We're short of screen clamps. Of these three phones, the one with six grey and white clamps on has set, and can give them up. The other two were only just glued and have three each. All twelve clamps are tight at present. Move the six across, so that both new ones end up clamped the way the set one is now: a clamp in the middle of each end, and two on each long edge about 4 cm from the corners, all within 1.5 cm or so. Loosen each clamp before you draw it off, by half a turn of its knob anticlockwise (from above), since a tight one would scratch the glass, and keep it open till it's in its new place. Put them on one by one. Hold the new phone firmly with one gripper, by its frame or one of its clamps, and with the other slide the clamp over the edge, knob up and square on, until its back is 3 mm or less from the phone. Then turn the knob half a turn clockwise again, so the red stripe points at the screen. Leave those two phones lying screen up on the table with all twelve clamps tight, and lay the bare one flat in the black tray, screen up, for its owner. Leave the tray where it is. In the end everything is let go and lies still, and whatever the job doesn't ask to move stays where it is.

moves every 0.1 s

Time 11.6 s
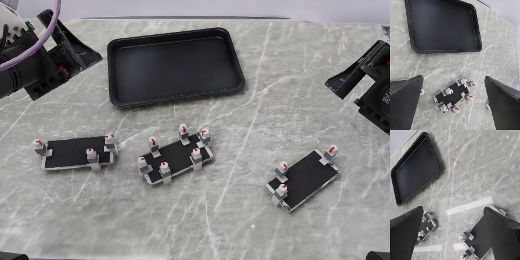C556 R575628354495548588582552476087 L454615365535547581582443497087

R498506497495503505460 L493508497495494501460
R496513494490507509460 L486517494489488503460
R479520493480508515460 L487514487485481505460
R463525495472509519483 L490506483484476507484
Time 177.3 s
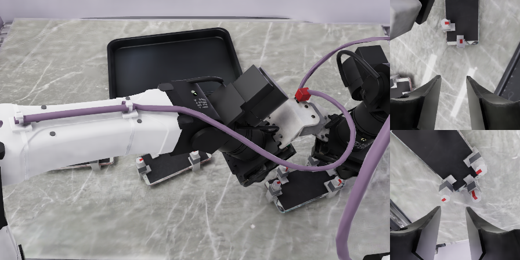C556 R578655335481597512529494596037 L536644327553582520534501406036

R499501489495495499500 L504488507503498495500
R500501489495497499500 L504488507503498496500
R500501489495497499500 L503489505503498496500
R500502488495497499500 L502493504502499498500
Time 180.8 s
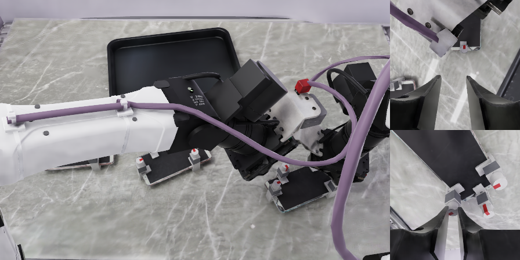C556 R577663332482598508523497597014 L537641329556579524536503407036

R499500502500500500495
R500501506502506500495
R501503509503511499500
R503507509503525499504
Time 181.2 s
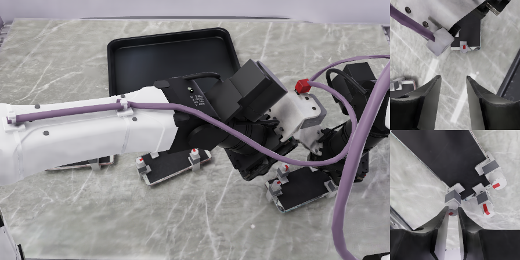C556 R577663332482598509528497596014 L537641329556579524536503407036

R506511508502537498500
R506511508502554499500
R506510508503566499500
R505510506502576500500
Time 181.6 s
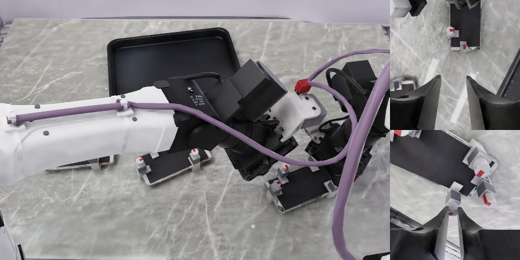C556 R577663332489598515567496575014 L537641329556579524536503407036

R506511503501583500500
R507511501501588500500
R508511498500591500500
R508511496500593500500
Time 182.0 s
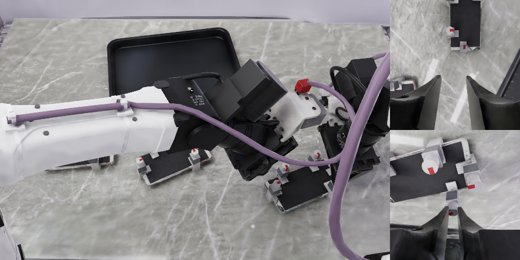C556 R577663331504598519600495507014 L537641329556579524536503407036

R508511495500593499500
R508511494499594500500
R507511493499594500500
R504511492499592501500
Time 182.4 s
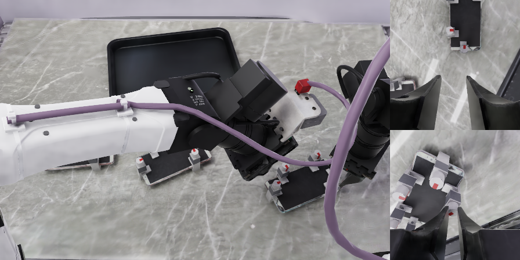C556 R577663330517598512572496431014 L537641329556579524536503407036

R502511492498591502500
R499511492497583502500
R497511492497576503500
R496511493497559503500
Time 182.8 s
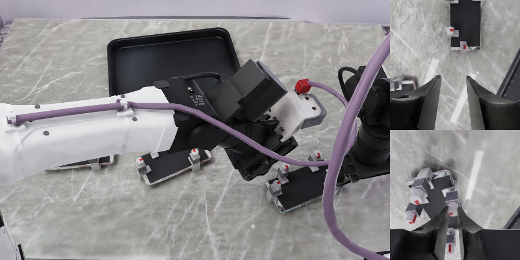C556 R577663330521598498507497400014 L537641329556579524536503407036

R496511495497546503500
R498510496497530502500
R499510497497519501500
R500507497497511501500
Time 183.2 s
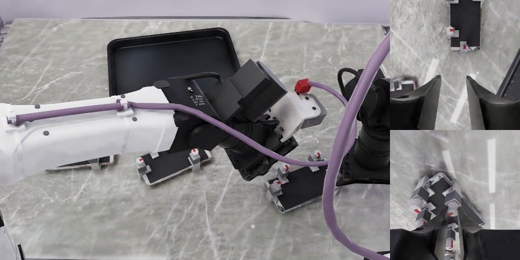C556 R576663330520598493480497402014 L537641329556579524536503407036

R501505498497507501500
R501502500498505501500
R500499501499504501500
R499499501499503501500
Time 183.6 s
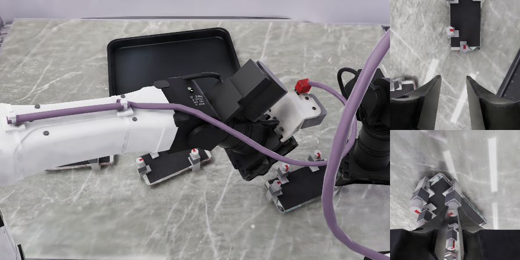C556 R576663331519598492477497403014 L537641329556579524536503407036

R499499501499503501500
R500499502499503501500
R500499503500503501500
R500499503500503501500
R499499503500503501500
R499499503
R499499502
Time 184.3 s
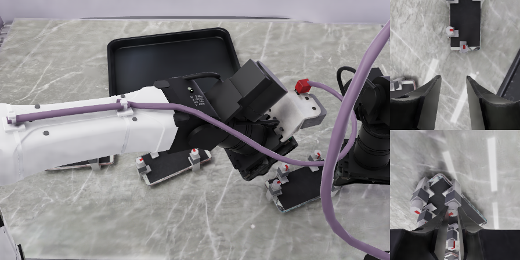C556 R576663331519598491475496403014 L537641329556579524536503407036

hold
hold
hold
hold
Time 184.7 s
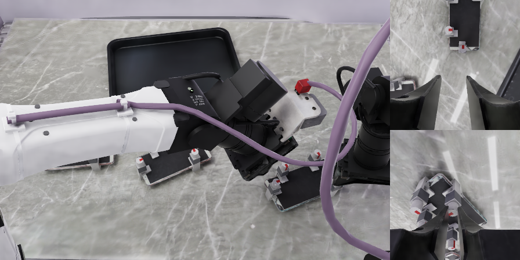C556 R576663331519598491474496404014 L537641329556579524536503407036

hold
R501499501500500500523 L492504499502505505500
R501499501500500500523 L484509498505511511500
R501499500500499500519 L469512502508521519500
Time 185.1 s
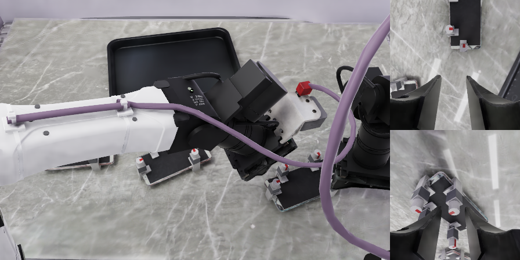C556 R576663331518598491474496404035 L536641329554581523531506405036

R502499498 L455515505511529527500
R503497494498498499500 L443514513512537531500
R503496490496498499500 L438511517511543533500
R501487493498491498500 L437508519508548532500
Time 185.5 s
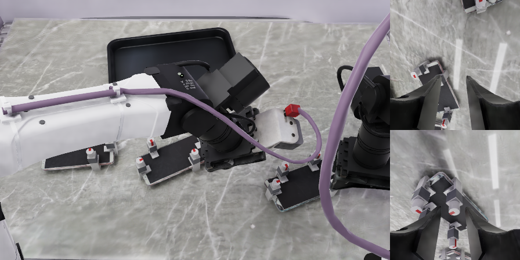C556 R576663331518598491474496404036 L522646334538590521499523403036

R500478496500483498500 L436508519504551532500
R488466501509469497500 L438512519499548528500
R477456504517457496500 L439514519495544525500
R469460500519450495500 L448513513492538519500
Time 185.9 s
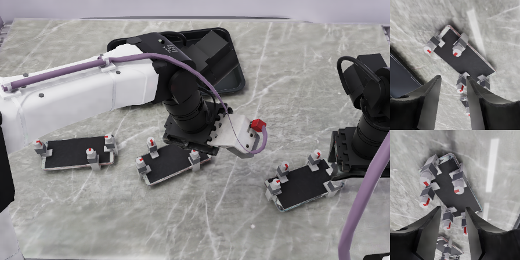C556 R571654333517598506498506400036 L503649344520597513458521412036

R470467498519449493500 L456510507491534515500
R474477500518452490500 L467507502490529510500
R475481505520454489500 L472506501490524508500
R474486506522455489500 L477507499490520506500
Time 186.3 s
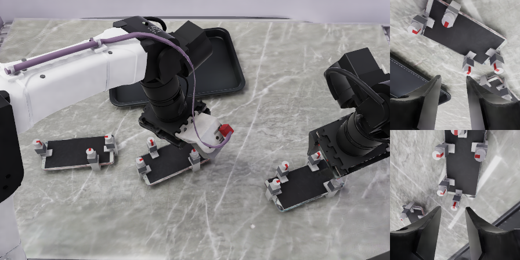C556 R561646331513594531543523413036 L493651350513599506437513423036

R473490506523456488500 L478508498490518505500
R472489512529456485500 L481509496490514504500
R470484522534455483500 L484508496490511503500
R458479523544451482500 L488507494491508502500
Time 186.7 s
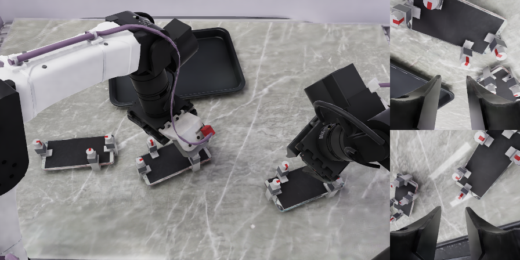C556 R552644331502584555578533447036 L487654353510599502429508430036

R446475520551447481500 L492505492492506502500
R437477513554450482500 L495503489492504502500
R436475512556456485500 L497502488492503502500
R444486511552466487500 L497502488492502502500
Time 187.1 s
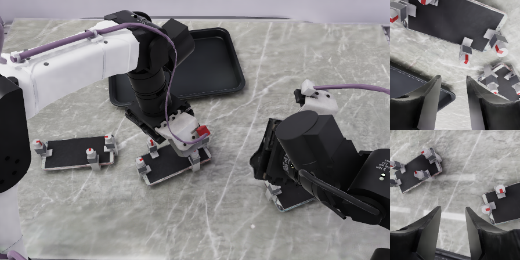C556 R536646330475557578596527510036 L486655354509600500427507432036

R451495508548473489500 L497501488493502501500
R464511503537481489500 L497500488493502501500
R474522500528485488500 L497500488493501501500
R485512501520492492500 L497500489494501501500
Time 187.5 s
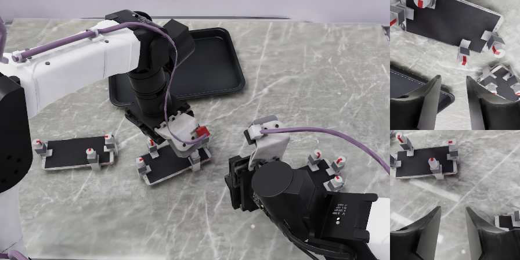C556 R526657329462542583592503540036 L486654352509600498426505433036

R491500503515496497500 L497500492495501501500
R493487506512499502500 L497501494497500501500
R496485505509500504500 L498501497
R499491503507501502500
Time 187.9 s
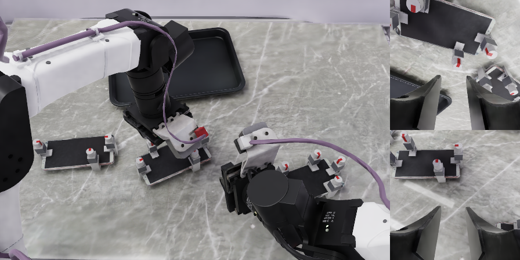C556 R524657329460536585590499543036 L485654351508599494426502433036

R501494502505501502500
R501495501505501501500
R501496501504500501500
R501497501504500501500
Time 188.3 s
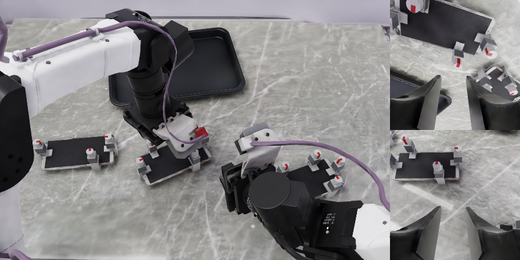C556 R524657330461534585590498543036 L485654351508599494426502433036

R500497501
R500497501
R499497500
hold
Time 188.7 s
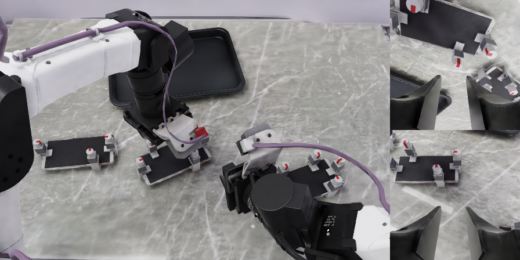C556 R524656330460531586591498542036 L485654351508599494426502433036

hold
hold
L501506503501500499500
L501511506503500498500
L499518504502500498500
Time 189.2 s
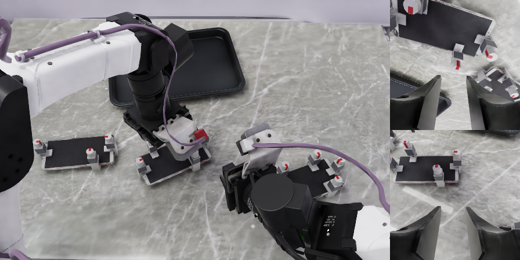C556 R524656330460531586591498542036 L485657350508599494426502433036

L497521502501500499500
L498517502500500499500
L499512502
L501507503
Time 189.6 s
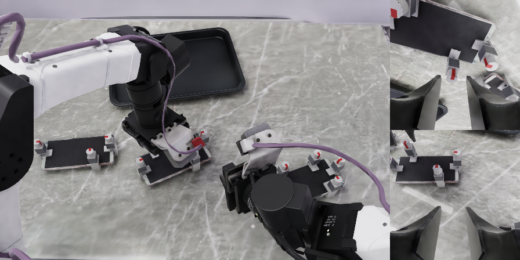C556 R524656330460531586591498542036 L484662350508599493427501432036

L501505502
L502502503
L502500503
L502500502
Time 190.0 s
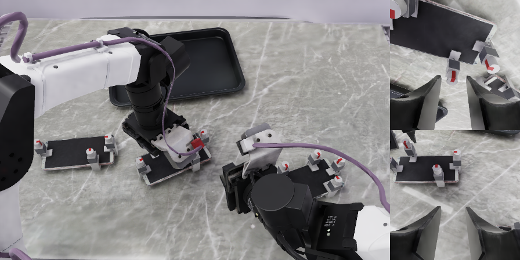C556 R525656330460531586591498542036 L484663350508599494427502432036

L501500502
hold
hold
hold
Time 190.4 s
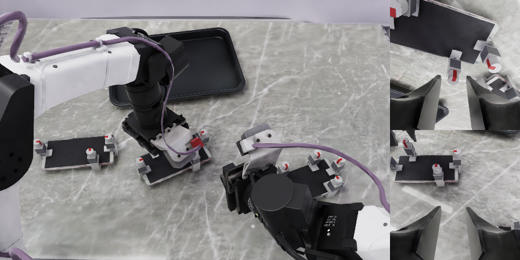C556 R525656330460531586591498542036 L484663351509599494426502433036

hold
hold
L501500500500500501473
L502500501500500500473
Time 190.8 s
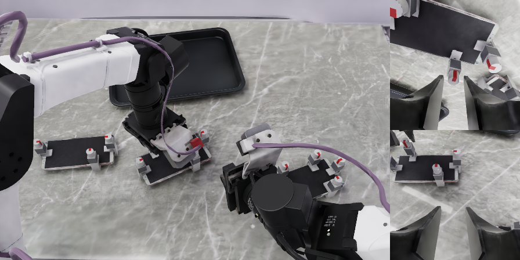C556 R525656330460531586591498542036 L484663351509599494426502433021

L502502502501495500480
L503504504501490500495
L503508503500475500495
L502512501499463501495
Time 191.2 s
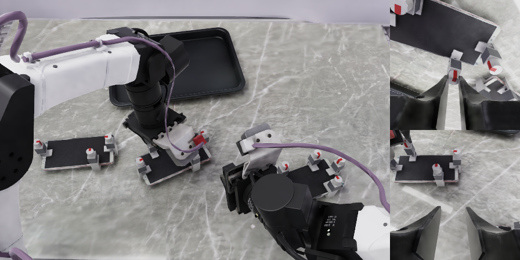C556 R525656330460531586591498542036 L484663351510599494433502426014

L502512501499445501504
L502511502499433501500
L502511503498422501500
L501511503498415500500
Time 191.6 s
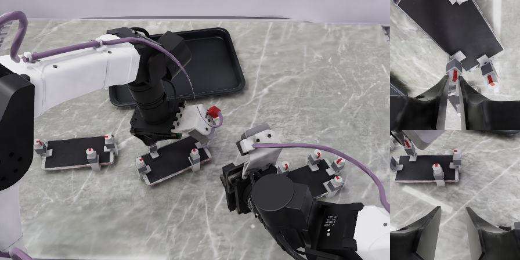C556 R525656330460531586590498543036 L486663352511599500484502401014

L500511503499411500500
L500511503499409500500
L499512503499407500500
L498512502499406500500
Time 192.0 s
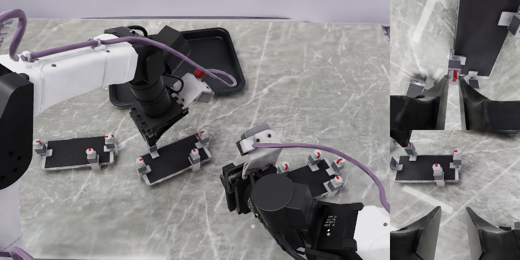C556 R525656330460531586590498543036 L486663355507599507560501420014

L497512502499405500500
L496512501499404500500
L495512500499405500500
L495512500499405500500
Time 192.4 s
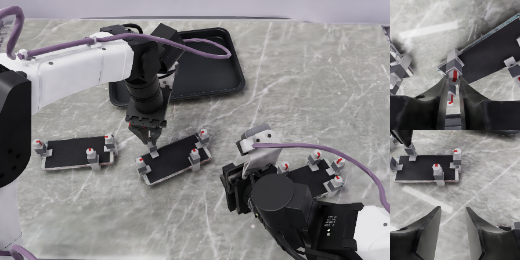C556 R525656330460531586590498543036 L484663358500599510599501488014

L495512499499412500500
L494512500499419501500
L494512498499436502500
L494511497499452503500
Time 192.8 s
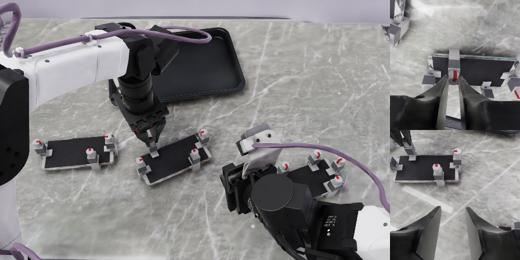C556 R525656330460531586590498543036 L481663358496600507584500554014

L495508498499469504500
L494505499499481504500
L495502501500489504500
L497499503501493503500
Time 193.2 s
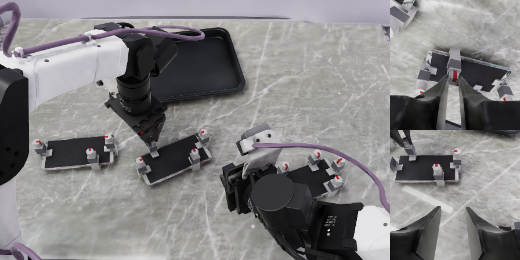C556 R525656330460531586590498543036 L481663358495600505573500568014

R499498501 L498499503501495503527
R497496501500500502500 L498500503501496503527
R490491503502499505500 L498499506503499504522
R483485505503497509500 L498497509505502504500
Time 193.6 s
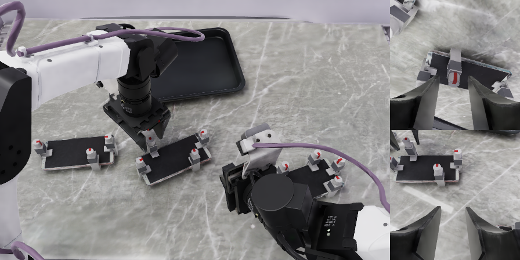C556 R524656330460531586590498543036 L481664358495600504572501570040

R473495515503498507500 L499498514508509505500
R465508524502498503500 L500501519512515506500
R461521532500500498500 L500506516513522508500
R462523537500501497500 L501511510514526510500
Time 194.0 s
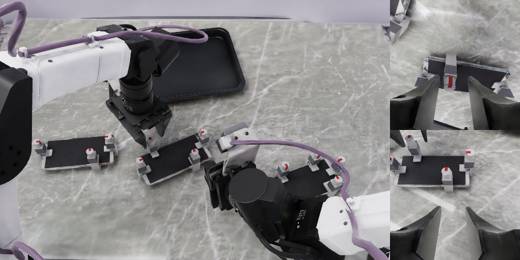C556 R516663335459534585590498544036 L481665360494599510580499560040

R470509530 L499513500511523511494
R479500522503500502500 L497510497509519509494
R489492513503500502500 L497500503509511506495
R493490510503500502500 L497494508509506504500
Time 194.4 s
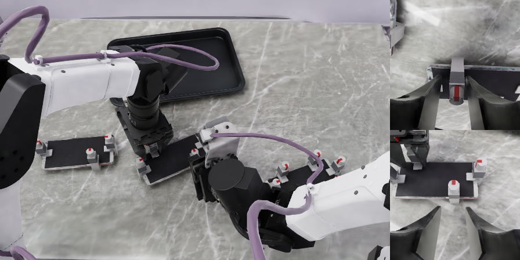C556 R511666339459535584590498544036 L482671356490599512589504546035

R495493509503501501500 L498489511509503503500
R497495508 L498488510509502503500
R498495508 L498488509508501503500
R498496508 L498488508508501503500
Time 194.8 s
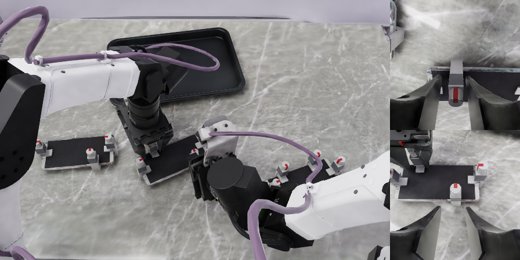C556 R510665340459534585590498544036 L482671357489598514590503544035

R498496507 L499489507507501502500
R500498506 L499492506506500501500
R501499503 L499496503503500501500
R501499502 L498501501
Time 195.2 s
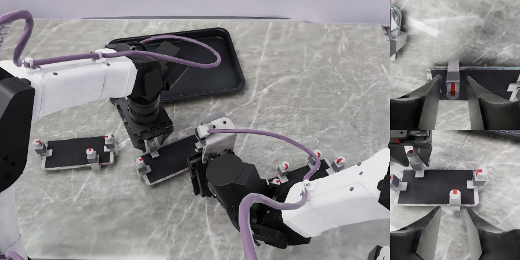C556 R509664341459533585590498544036 L482667359489597521590501543035

L498504499
L499504498
L500504498
L500503498
L500503499
L500503499
L500503499
L500502499
L500502499
R498501502500499501500 L500502499
R494501505501499503500 L500502499
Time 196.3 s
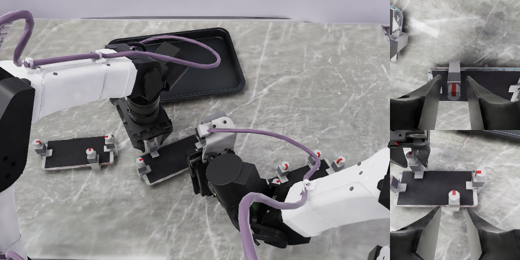C556 R509664342460532586590497543036 L481667359488597521590502543035

R493506509 L500502499
R491510511501499502500 L500502499
R491512511500498501500
R491511510500498500500
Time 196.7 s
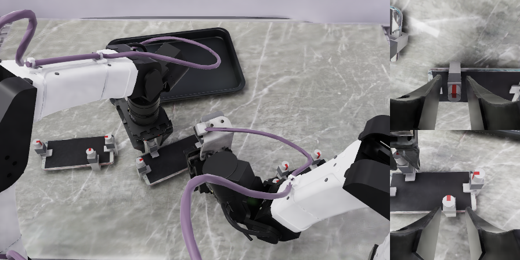C556 R509669345462533587591497541036 L481668359488597521590502543035

R491507507
R492505504
R493502501500497501500
R494500499500497502500
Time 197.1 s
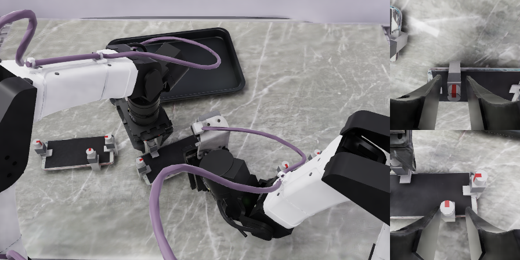C556 R508671347463533587591496541036 L482668359488597520590502543035

R495498499500497502500
R495498498500497502500
R496499498
R496499498
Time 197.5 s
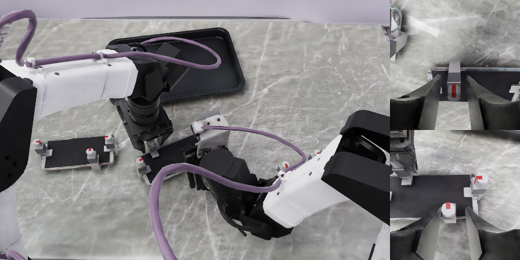C556 R508671347462533586591497541036 L482668359488597520590502543035

R497500498
R498500498
hold
hold
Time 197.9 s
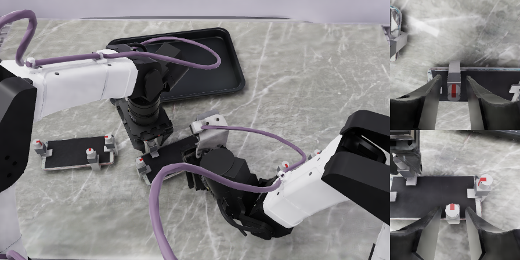C556 R507670347460532586590498543036 L482668359488597520590502543035

R501502499
R502502499
R502502499
R502502499
R502502499
R502502499
R502502500500500499464 L501500500500499500466
R502501500500500499464 L501500500500498500466
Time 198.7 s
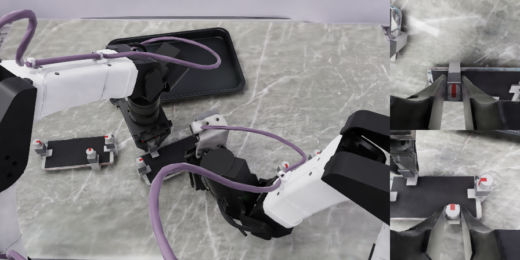C556 R507670347460532586590498543020 L482668359488597520590502543019

R498491503503501503477 L501501500500498500478
R495481507506502507485 L501500501500498500485
R499490502506501505485 L500500501501498500485
R502499497505501504485 L500500501501498500485
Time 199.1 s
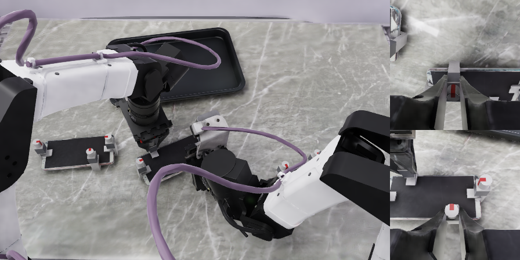C556 R507670347459531586590498544016 L482668359488597520590502543016

R502499498505501504490 L500499501
R501499499503501502490 L500497501502500501490
R502499501502502502490 L498497506
L495497511
